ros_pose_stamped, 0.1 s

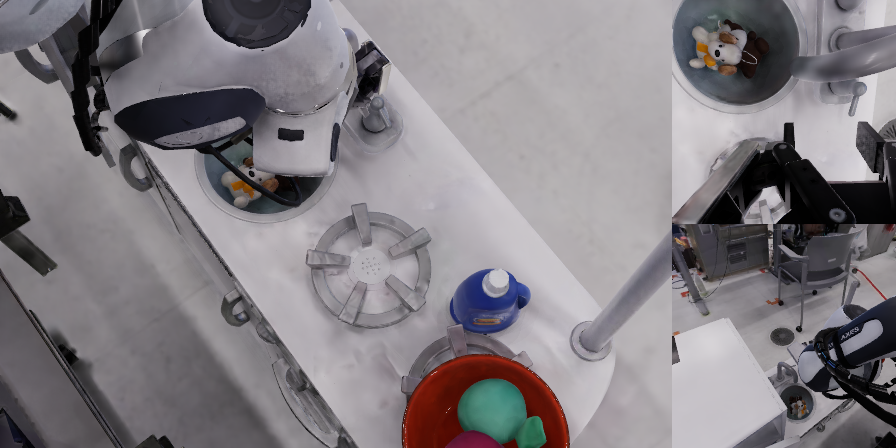R 669 100 131, 26 8 -96, 96 4 26, 51. Camera 418 -250 983, 20 29 -94, 82 -58 0
pose: {position: {x: 0.6689, y: 0.1001, z: 0.1314}, orientation: {x: 0.681, y: 0.719, z: 0.121, w: 0.065}}
gripper: {position: 0.0512}

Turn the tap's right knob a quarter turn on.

pose: {position: {x: 0.6630, y: 0.1030, z: 0.1303}, orientation: {x: 0.678, y: 0.721, z: 0.124, w: 0.064}}
gripper: {position: 0.0518}
